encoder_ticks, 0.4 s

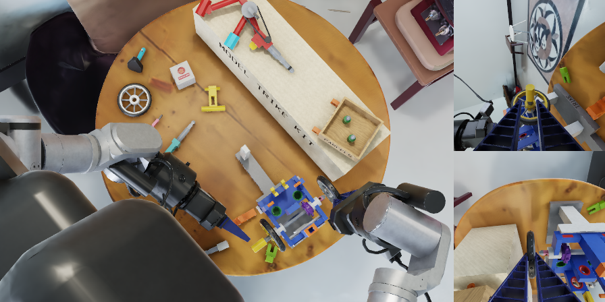R joints -42 -25 35 -60 -54 66 28, 394 -119 139, 3 23 -97, -99 10 0, 12. L joints -8 18 -39 -54 -55 -48 141, 202 -43 127, 13 -92 -36, 2 37 -93, 24. Camera 166 -33 1312, 11 12 -99, 74 -67 0
1574,1764,2448,1364,1433,2804,2364,12,1957,2247,1610,1434,1417,1504,3655,24

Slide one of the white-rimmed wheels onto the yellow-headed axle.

1574,1764,2448,1364,1433,2804,2364,0,1946,2236,1610,1458,1416,1497,3672,24
